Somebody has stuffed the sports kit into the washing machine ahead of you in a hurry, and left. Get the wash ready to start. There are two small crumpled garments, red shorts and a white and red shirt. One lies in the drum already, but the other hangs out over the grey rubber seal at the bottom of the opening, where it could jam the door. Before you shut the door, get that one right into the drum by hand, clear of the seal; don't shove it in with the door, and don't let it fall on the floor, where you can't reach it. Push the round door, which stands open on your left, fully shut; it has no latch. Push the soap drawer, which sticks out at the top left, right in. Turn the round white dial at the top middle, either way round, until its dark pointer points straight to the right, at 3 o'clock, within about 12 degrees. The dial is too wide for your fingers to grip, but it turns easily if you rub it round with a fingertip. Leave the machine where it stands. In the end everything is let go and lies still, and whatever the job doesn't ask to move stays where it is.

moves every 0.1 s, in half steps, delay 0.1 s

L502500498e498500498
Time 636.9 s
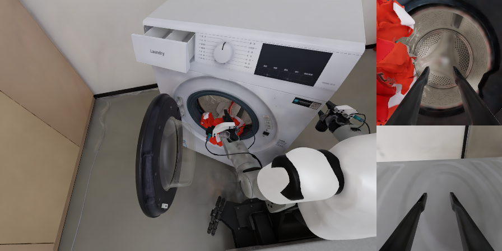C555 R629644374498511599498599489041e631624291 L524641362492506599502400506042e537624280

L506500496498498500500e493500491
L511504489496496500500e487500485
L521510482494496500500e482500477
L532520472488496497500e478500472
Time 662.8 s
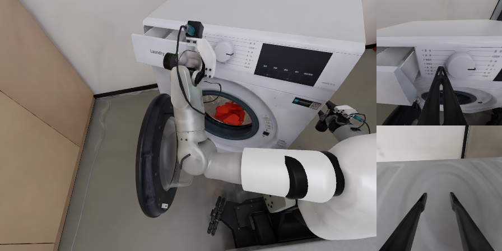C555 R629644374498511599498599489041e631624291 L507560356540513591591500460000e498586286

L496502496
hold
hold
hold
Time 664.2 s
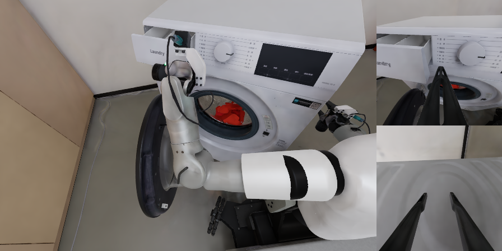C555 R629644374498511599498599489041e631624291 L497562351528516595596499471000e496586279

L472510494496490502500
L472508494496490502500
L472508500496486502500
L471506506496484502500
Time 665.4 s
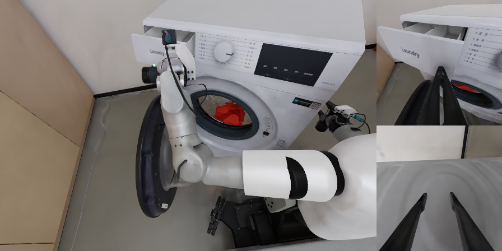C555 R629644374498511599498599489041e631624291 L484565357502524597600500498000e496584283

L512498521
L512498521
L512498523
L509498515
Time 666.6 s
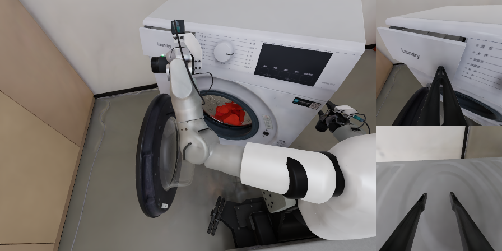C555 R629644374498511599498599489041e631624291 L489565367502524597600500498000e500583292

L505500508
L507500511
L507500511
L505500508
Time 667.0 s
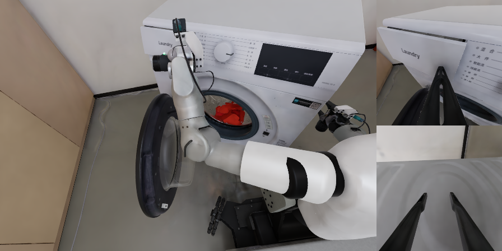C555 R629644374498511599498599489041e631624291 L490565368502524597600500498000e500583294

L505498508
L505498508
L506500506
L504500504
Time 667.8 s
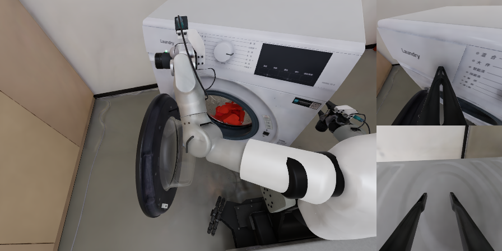C555 R629644374498511599498599489041e631624291 L491565371502524597600500498000e501583295

L500500498
L498500494
L498500494
L496500494
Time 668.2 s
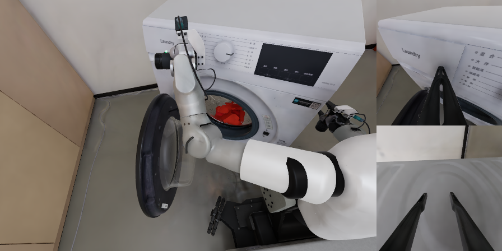C555 R629644374498511599498599489041e631624291 L491565370502523597600500498000e501583295

L498500496
hold
hold
hold
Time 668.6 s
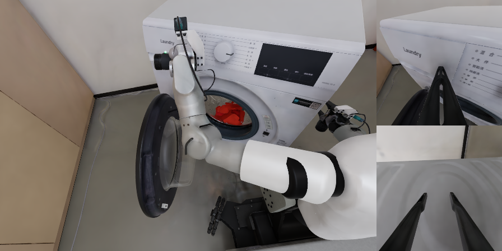C555 R629644374498511599498599489041e631624291 L491565369502524597600500498000e501583295

hold
L502500502
L504500506
L503500508
L504500506
L504500506
L504498506
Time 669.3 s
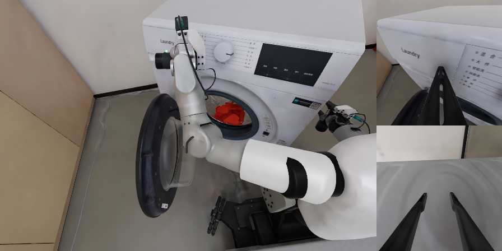C555 R629644374498511599498599489041e631624291 L491565371502524597600500498000e502583296

L504498506
L504500504
L502500500
L500500498
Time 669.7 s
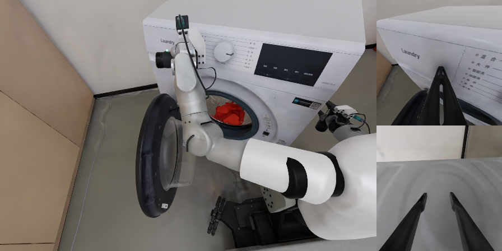C555 R629644374498511599498599489041e631624291 L492565371502524597600500498000e502583296

L496500496
L496500494
L496500494
L496500496
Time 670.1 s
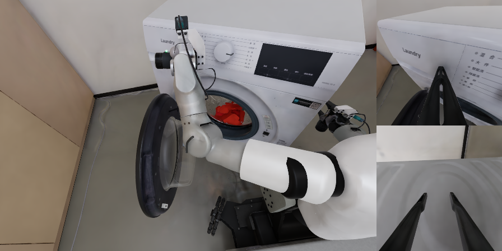C555 R629644374498511599498599489041e631624291 L491565370502524597600500498000e501583295

L500500498
hold
hold
hold
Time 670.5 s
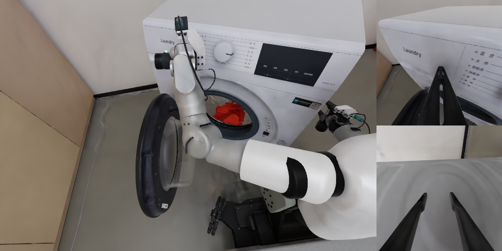C555 R629644374498511599498599489041e631624291 L491565370502524597600500498000e501582295

hold
L486506497494494500500e500496500
L451520490480478498500e498488500
L410536477466458497500e496478500
L383546455454444492500e494470498
L373552426447434484500e494466496
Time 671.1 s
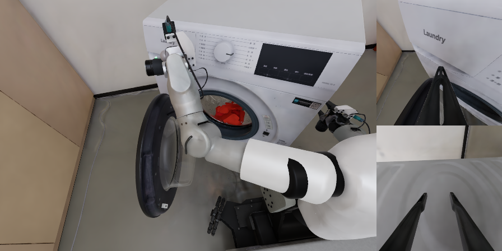C555 R629644374498511599498599489041e631624291 L474573364477548585596500526000e500579294

L378550398448428478500e494466494
L399546384452430474500e495468492
L429538386460436473500e495472490
L457526406472450476500e497480492
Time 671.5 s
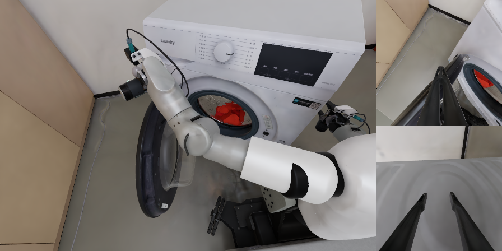C555 R629644374498511599498599489041e631624291 L452584341455580541570502571000e500573293

L479514440483470485500e498488494
L494504479494490494500e500494498
L498500496
hold
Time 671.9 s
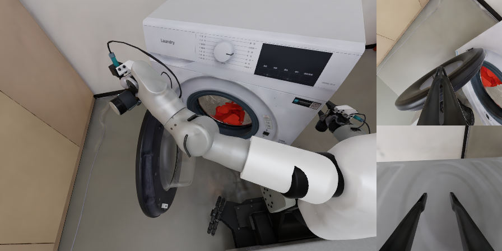C555 R629644374498511599498599489041e631624291 L449586333457585530561503580000e499571292

hold
hold
L498512500
L498524502
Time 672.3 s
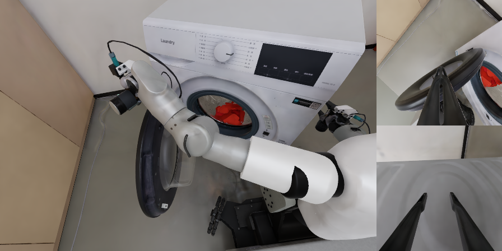C555 R629644374498511599498599489041e631624291 L449587333457585530561503579000e499572292

L498528500
L504526498
L508524497
L514518495
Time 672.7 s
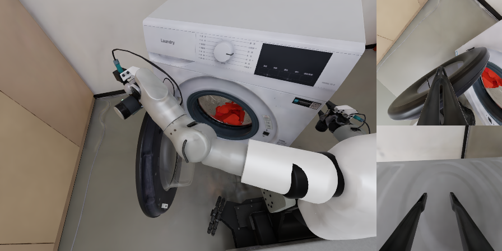C555 R629644374498511599498599489041e631624291 L450592333457585530561503579000e498575289

L518512495
L521506494
L525504492500502500500
L527504492500504500500e489488459
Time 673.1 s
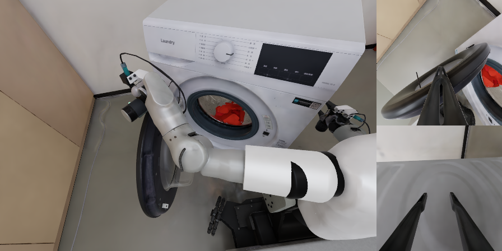C555 R629644374498511599498599489041e631624291 L455593332457585531561502579000e496577283

L521504492e491482465
L519502491500504502500
L524500496504508502500
L527502494502508502500
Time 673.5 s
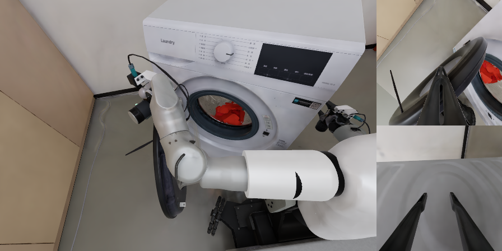C555 R629644374498511599498599489041e631624291 L460593331458584534564501577000e494575277

L522504496
L522504496502506502500
L526500500506510502500
L526502498502510502500
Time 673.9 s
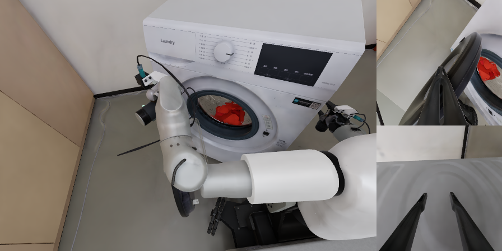C555 R629644374498511599498599489041e631624291 L465593331459582540568499573000e494572272

L522504498502508502500
L524504500502510502500
L526502500504510504500
L528504502504512502500
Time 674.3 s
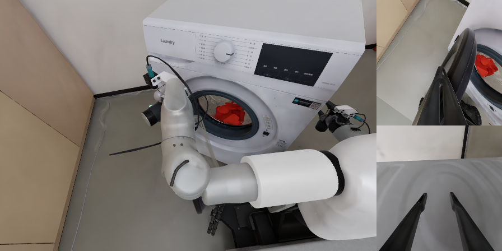C555 R629644374498511599498599489041e631624291 L471593332461580545574498568000e494568268

L522504500502510502500
L524502504504510502500
L528500506506514502500
L530500506508514503500
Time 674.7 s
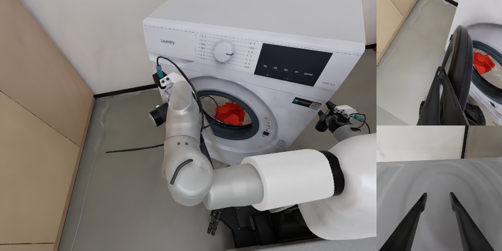C555 R629644374498511599498599489041e631624291 L476594332464578551579497561000e495565266

L524500506506512502500
L523500508506514502500
L525498510508514505500
L529500510508516503500
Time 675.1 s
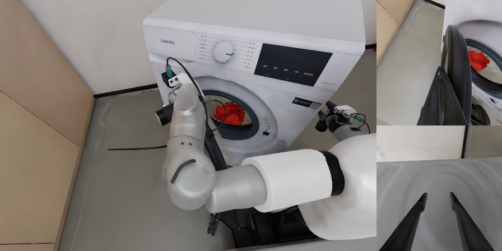C555 R629644374498511599498599489041e631624291 L481594334467574559585496553000e495563264

L525500510508514503500
L523500510508514503500
L525500512508518503500
L529500514508518503500
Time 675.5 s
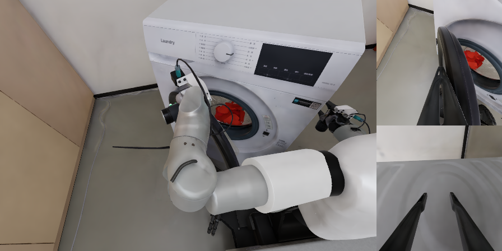C555 R629644374498511599498599489041e631624291 L487594336473570566590495543000e495563264

L525500512508516503500
L523500514510516503500
L523500516510516503500
L525500516510518503500
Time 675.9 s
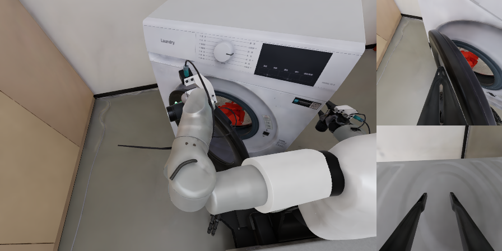C555 R629644374498511599498599489041e631624291 L491594339479564573595495532000e495564264

L527500516510520503500
L525500518510518505500
L523500518510518503500
L515500511506512500500
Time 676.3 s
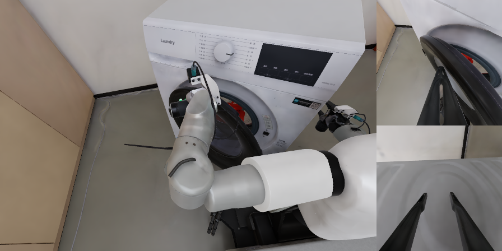C555 R629644374498511599498599489041e631624291 L496593343488558580598496518000e495565265

L511500509504510502500
L515500513506514502500
L513500513506512502500
L513500511506510502500
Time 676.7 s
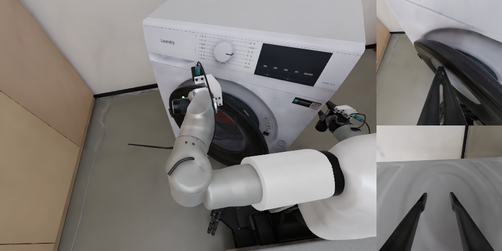C555 R629644374498511599498599489041e631624291 L499593345493555583599497510000e494567266

L511500511506510500500
L513500511506512500500
L511500511506510502500
L509500511506508502500
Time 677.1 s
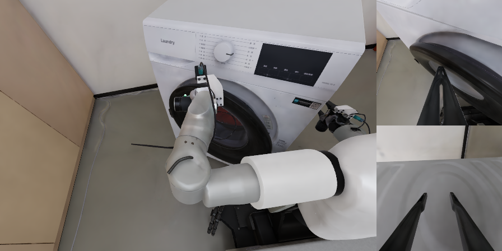C555 R629644374498511599498599489041e631624291 L501593347498552585600499503000e494569268

L507500509504508500500
L508500507504508500500
L508500507504506500500
L508500507504506500500
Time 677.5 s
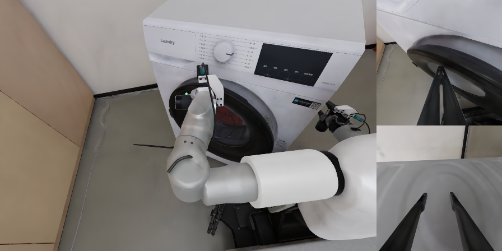C555 R629644374498511599498599489041e631624291 L502593349502550587600499498000e494570269

L506500506504506500500
L504500504
L504500504
L506500506
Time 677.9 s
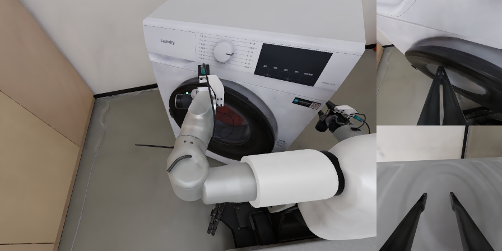C555 R629644374498511599498599489041e631624291 L503594350504549587600500495000e494571269

L505498508
L506498506
L504498506
L504498506
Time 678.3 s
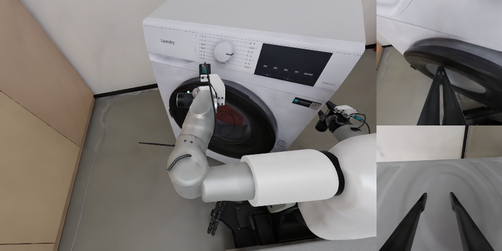C555 R629644374498511599498599489041e631624291 L504594351504549587600500495000e494573270

L504498504
L504498504
L504498506
L502496506
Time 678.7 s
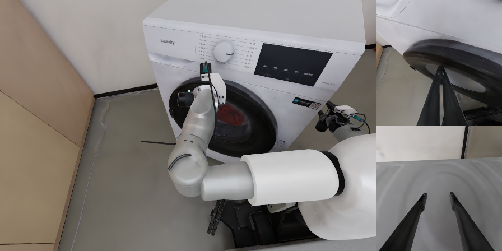C555 R629644374498511599498599489041e631624291 L505594352504549587600500495000e494574271

L502496502
L502498500
hold
hold
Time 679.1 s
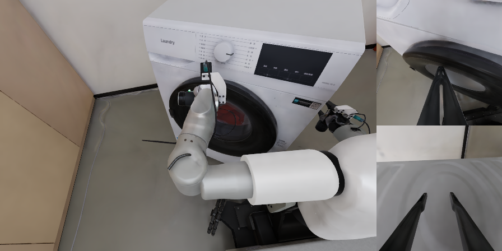C555 R629644374498511599498599489041e631624291 L505593352504548587600500495000e494573271

hold
L496490494
L493484487
L491480483500502502540
L491480483500502502540
L489480483500500502529
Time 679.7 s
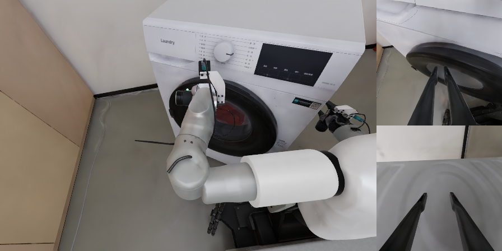C555 R629644374498511599498599489041e631624291 L503589349505548588600500494032e494569268

L491480483500500500509
L493482485
L496490494
hold
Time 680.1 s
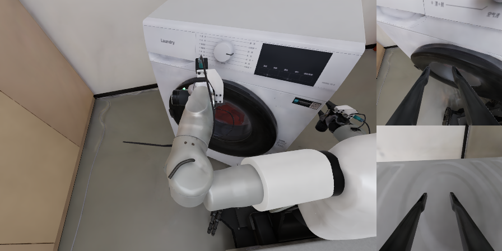C555 R629644374498511599498599489041e631624291 L502586346505548588600500494041e495566265

hold
hold
hold
hold
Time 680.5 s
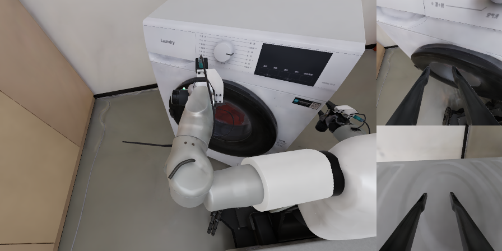C555 R629644374498511599498599489041e631624291 L502586346505548588600500494041e495566265

hold
hold
hold
hold
